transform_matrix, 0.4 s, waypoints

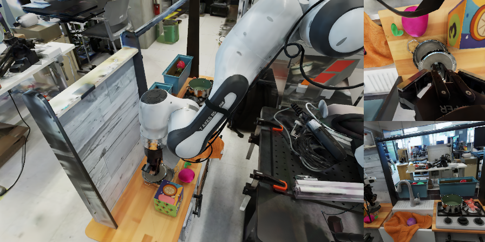R 684 172 223, 6 0 -100, 9 100 1, 18. Camera 437 581 883, 25 -71 -66, -94 -34 1
matrix: -0.993 0.095 0.064 0.684 0.095 0.995 -0.001 0.172 -0.064 0.005 -0.998 0.223; gripper: 0.018

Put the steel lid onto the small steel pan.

matrix: -0.993 0.089 0.084 0.663 0.089 0.996 -0.003 0.157 -0.084 0.004 -0.996 0.221; gripper: 0.000
